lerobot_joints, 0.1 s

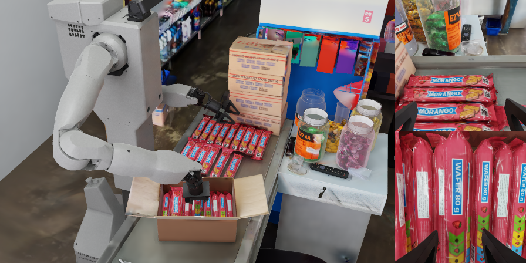R joints -54 -72 85 105 -2 -7 55, 454 -308 106, -1 30 -95, 94 32 10, 46. L joints -30 3 3 -126 3 27 0, 449 249 167, 93 1 -37, 1 -100 -1, 89. Camera 881 -1517 1321, -28 78 -56, 94 34 0
{"right_j1.pos": -53.9, "right_j2.pos": -71.8, "right_j3.pos": 84.8, "right_j4.pos": 104.8, "right_j5.pos": -2.0, "right_j6.pos": -6.7, "right_j7.pos": 55.4, "right_grip.pos": 51, "left_j1.pos": -30.5, "left_j2.pos": 3.2, "left_j3.pos": 3.0, "left_j4.pos": -126.0, "left_j5.pos": 3.4, "left_j6.pos": 27.4, "left_j7.pos": 0.1, "left_grip.pos": 99}

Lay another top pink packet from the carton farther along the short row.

{"right_j1.pos": -52.6, "right_j2.pos": -70.1, "right_j3.pos": 85.6, "right_j4.pos": 102.8, "right_j5.pos": -1.3, "right_j6.pos": -7.0, "right_j7.pos": 54.0, "right_grip.pos": 51, "left_j1.pos": -30.5, "left_j2.pos": 3.3, "left_j3.pos": 3.3, "left_j4.pos": -125.7, "left_j5.pos": 3.6, "left_j6.pos": 27.1, "left_j7.pos": 0.3, "left_grip.pos": 99}
